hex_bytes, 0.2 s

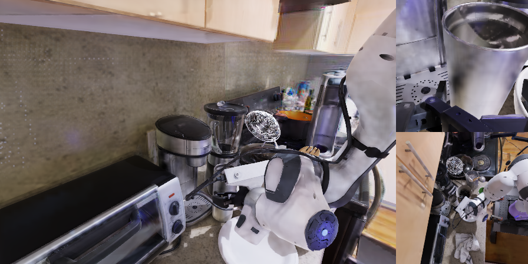R 104 412 530, -31 43 85, 94 0 35, 87. Camera 524, 0 36 93, 100 -1 0

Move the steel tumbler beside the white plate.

832800882800800800000
